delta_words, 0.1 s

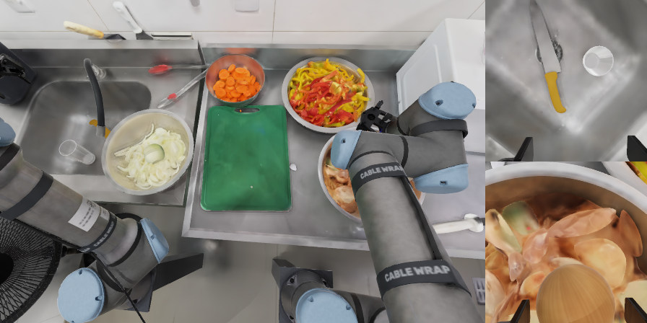R 348 679 238, 0 100 0, 63 0 78, 87. L -795 613 482, 0 100 0, -79 0 -61, 88. Camera 1020, -5 94 33, 100 5 0

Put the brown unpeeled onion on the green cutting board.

R down 10 near 1 tipaway 0 open 1 L right 0 tipaway 0
